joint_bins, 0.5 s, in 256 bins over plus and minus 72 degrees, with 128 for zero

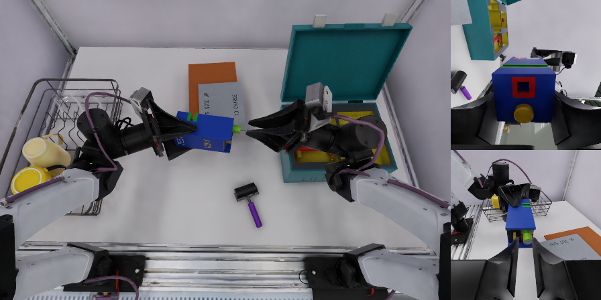R joints 18 79 31 66 -59 15, 271 -56 262, 20 97 17, 98 -20 2, 19. L joints -14 79 29 46 53 -87, 274 76 223, 39 -92 -4, 4 -3 100, 60. Camera -1 0 728, 43 0 -90, 1 -100 0

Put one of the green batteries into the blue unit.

129 130 130 127 128 128 0 128 129 128 129 129 128 118
